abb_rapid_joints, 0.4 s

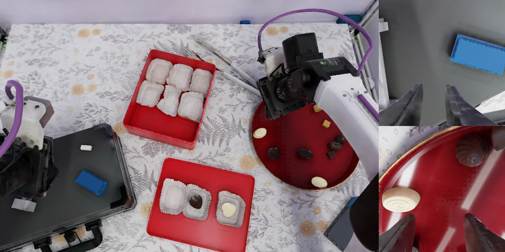R joints 8 120 97 -51 -4 -14, 432 -242 74, 28 11 -95, 37 -93 0, 41. L joints -11 70 75 -64 2 4, 259 256 229, 51 -13 -85, -25 -97 -1, 17. Camera 146 -1 755, 34 -2 -94, -3 -100 1
T_ROB_R: MoveAbsJ [7.6,119.7,97.3,-51.4,-4.1,-13.8], vmax, fine, tool0;
T_ROB_R: g_MoveTo 40.6;
T_ROB_L: MoveAbsJ [-10.5,69.7,75.4,-64.4,2.1,4.0], vmax, fine, tool0;
T_ROB_L: g_MoveTo 16.8;

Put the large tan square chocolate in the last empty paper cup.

T_ROB_R: MoveAbsJ [1.7,127.7,110.1,-56.7,-4.2,-12.5], vmax, fine, tool0;
T_ROB_R: g_MoveTo 39.6;
T_ROB_L: g_MoveTo 17.4;
